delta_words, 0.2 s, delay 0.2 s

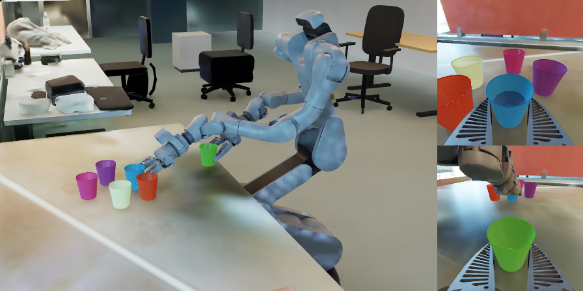R -40 774 1992, -66 47 -59, -67 0 74, 73. L -316 770 1753, -75 47 -47, -53 0 85, 76. Base. Camera 813, 0 34 94, 100 0 0

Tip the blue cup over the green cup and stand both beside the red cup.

R left 5 up 16 near 8 ccw 2 close 11 L right 2 up 24 away 1 cw 1 tipright 1 close 10 B500500500
